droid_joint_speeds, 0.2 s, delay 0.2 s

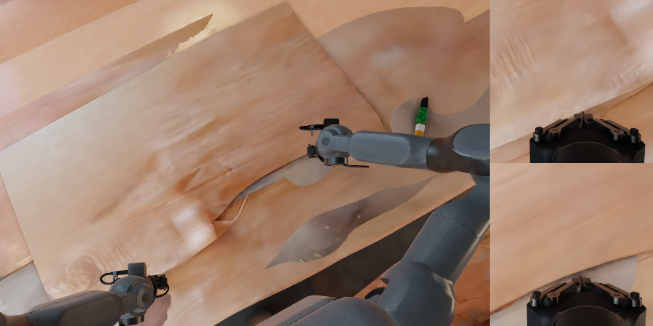R joints 35 23 -109 97 144 -11 40, 434 -419 13, 21 -11 -97, -44 -90 0, 0. L joints 137 52 -49 -118 -125 2 -31, 308 214 14, 20 -7 -98, -36 -93 0, 0. Camera 167 -12 1210, 28 -14 -95, -45 -89 0

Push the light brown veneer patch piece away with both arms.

[-0.06, 0.19, 0.06, -0.25, 0.11, -0.08, -0.05, 1.00, -0.01, 0.05, -0.06, 0.19, -0.06, 0.14, 0.12, 1.00]
